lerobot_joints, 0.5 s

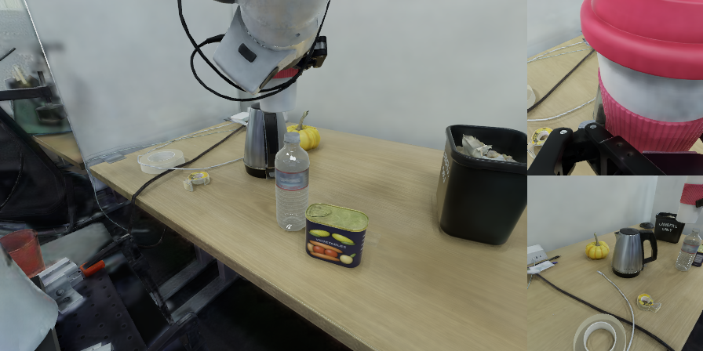R joints 20 -19 -44 -152 78 130 46, 489 -24 293, 61 68 -40, 75 -66 2, 78. Camera 116 -400 355, 59 67 -46, 74 -68 -5
{"j1.pos": 20.1, "j2.pos": -18.6, "j3.pos": -44.2, "j4.pos": -151.7, "j5.pos": 77.7, "j6.pos": 130.1, "j7.pos": 46.4, "grip.pos": 89}

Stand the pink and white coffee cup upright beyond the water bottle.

{"j1.pos": 17.9, "j2.pos": 14.6, "j3.pos": -51.5, "j4.pos": -125.3, "j5.pos": 75.0, "j6.pos": 95.4, "j7.pos": 42.7, "grip.pos": 44}
